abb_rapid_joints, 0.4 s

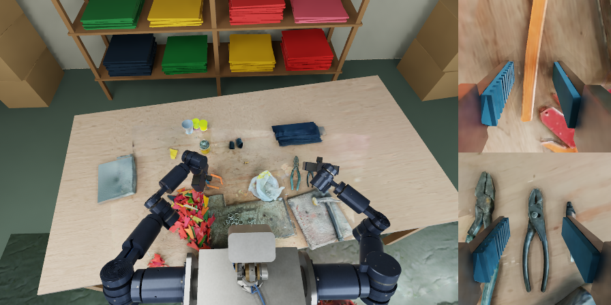R joints 150 -66 27 79 33 -79 -122, 601 -408 103, 53 -9 -84, -18 -98 -1, 43. L joints -146 -103 141 -28 -48 74 68, 549 185 13, -3 -22 -97, -99 15 0, 31. Camera -98 41 1363, 54 1 -84, -2 -100 -2
T_ROB_R: MoveAbsJ [150.1,-66.0,27.2,79.2,33.5,-79.3,-122.3], vmax, fine, tool0;
T_ROB_R: g_MoveTo 42.9;
T_ROB_L: MoveAbsJ [-146.5,-102.7,140.9,-27.7,-47.9,73.9,67.8], vmax, fine, tool0;
T_ROB_L: g_MoveTo 31.4;

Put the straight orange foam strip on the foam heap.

T_ROB_R: g_MoveTo 42.2;
T_ROB_L: MoveAbsJ [-146.6,-102.6,140.6,-27.3,-48.3,73.6,69.0], vmax, fine, tool0;
T_ROB_L: g_MoveTo 5.1;
